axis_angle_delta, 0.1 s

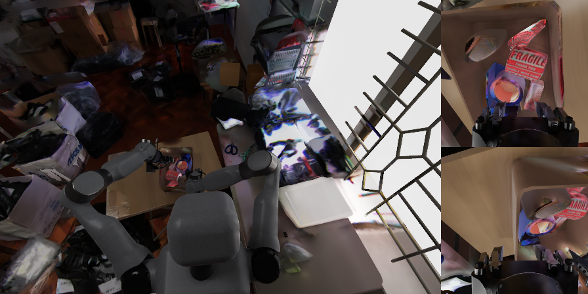R 576 57 154, 75 10 -65, -1 99 14, 51. L 639 200 155, 37 -21 -90, 15 97 -17, 49. Camera -124 -65 1223, 62 -4 -78, -9 -100 -2

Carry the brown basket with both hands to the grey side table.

right position: 0.1 0.0 0.2; rotation: -0.42 -0.90 0.08 0.2; gripper: 5.0
left position: 0.4 3.1 0.1; rotation: -0.55 0.27 0.79 5.1; gripper: 5.0
